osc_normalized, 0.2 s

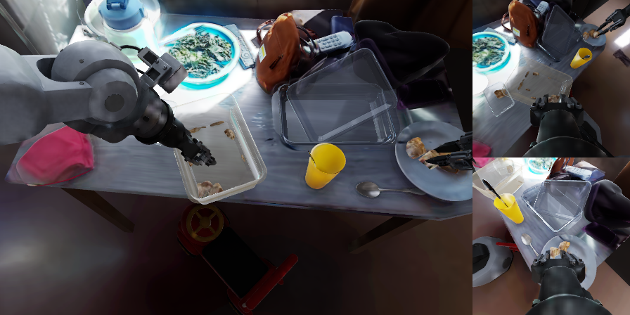R 611 -483 80, 28 34 -90, 81 -58 3, 32. L 534 20 144, 16 -35 -92, -67 -72 16, 39. Camera 259 -68 697, 45 5 -89, 9 -100 -1

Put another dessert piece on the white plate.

[0.000, 0.000, 0.000, 0.000, 0.000, 0.000, 0.32, -0.058, -0.060, -0.060, 0.015, 0.061, -0.222, 0.13]
